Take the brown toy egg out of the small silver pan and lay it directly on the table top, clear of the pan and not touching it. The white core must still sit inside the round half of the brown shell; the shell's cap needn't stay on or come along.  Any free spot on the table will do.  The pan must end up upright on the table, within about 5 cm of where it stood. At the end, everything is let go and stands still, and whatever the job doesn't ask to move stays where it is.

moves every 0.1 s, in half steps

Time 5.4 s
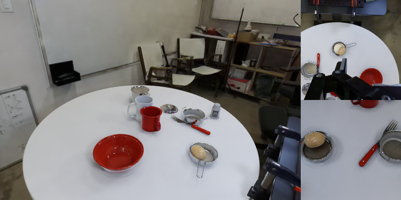C528 R546489367514595472439487422088e634418318

R508528506501504503500
R514556512502510505500
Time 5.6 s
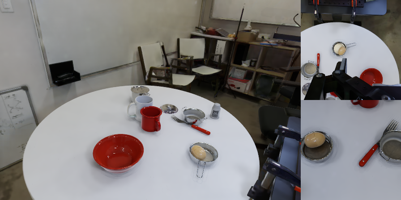C528 R545490367514595473439487422088e634418318

R520572515501512507500
R528584515502516510500
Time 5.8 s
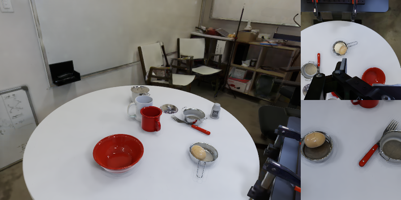C528 R546495369513595473437486423088e634418318

R531586514503518513500
R532588512502518514500
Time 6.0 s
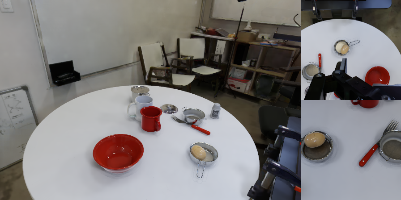C528 R548501371511596473435486425088e635418317

R525564504501516512500
R525566504501516512500
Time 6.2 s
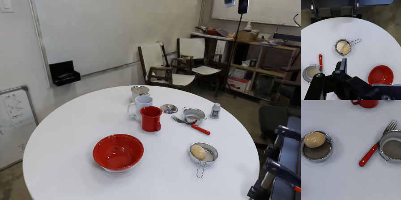C528 R550509372507596473432485429088e636418316

R522570505502516514500
R523580507502518514500
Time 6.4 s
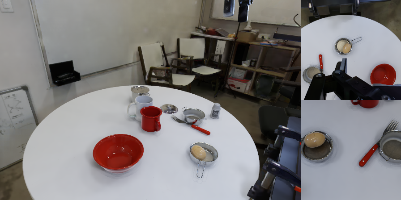C528 R551515373504596473430484431088e637418316

R521564504501514512500
R521568504501514512500
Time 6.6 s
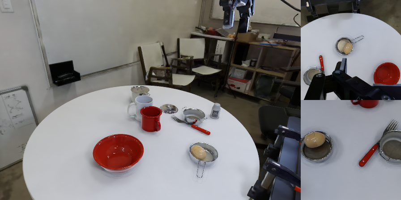C528 R553521374502596474427483433088e638418316

R520570506502516514500
R520580508502516514500
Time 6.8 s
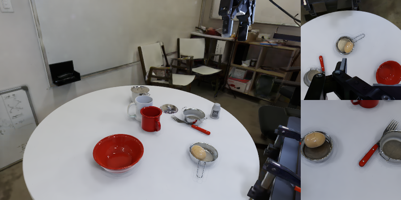C528 R554526374499597474425482436088e638418316

R519564507502514514500
R519568507502512514495
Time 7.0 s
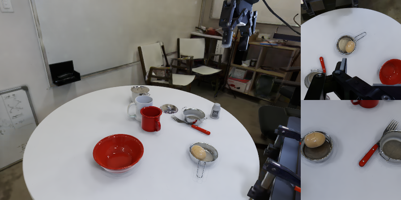C528 R555532375496597475423481439087e638418316

R515572510502514514495
R516584513502514514495
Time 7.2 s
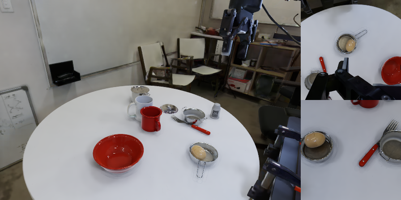C528 R556537376492597476422479441083e638418317

R513570509499512511500
R512574511499512511493
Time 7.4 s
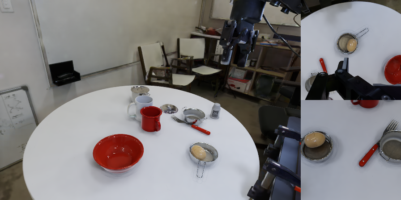C528 R557543376489597476420478444082e637418318

R509578514501514512494
R510590516503514513495
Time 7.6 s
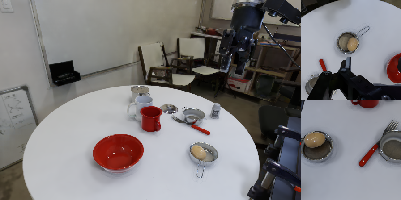C528 R558548377486596477419476447076e635418320

R511574513502510510500
R510578512500510509494
